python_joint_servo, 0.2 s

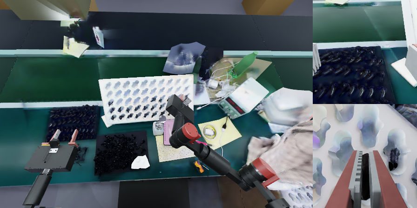R joints 146 -99 -147 -64 -17 83 100, 635 -136 156, 84 -27 -48, -49 -76 -43, 5. L joints -50 -88 105 -141 28 35 -20, 438 413 178, 93 2 -37, 1 -100 -3, 70. Torso joints 573. Base. Head 0 54. Camera 339 37 784, 37 -4 -93, -1 -100 5
right.servo_j([2.556, -1.732, -2.560, -1.114, -0.290, 1.453, 1.739])
right.gripper.move(0.005)
left.servo_j([-0.869, -1.540, 1.829, -2.456, 0.494, 0.612, -0.342])
left.gripper.move(0.070)
torso.move(0.573)
base.move(0.000, 0.000, 0.000)
head.move(0.000, 0.948)

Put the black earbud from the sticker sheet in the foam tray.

right.servo_j([2.541, -1.745, -2.533, -1.070, -0.322, 1.405, 1.738])
right.gripper.move(0.000)
head.move(0.000, 0.945)
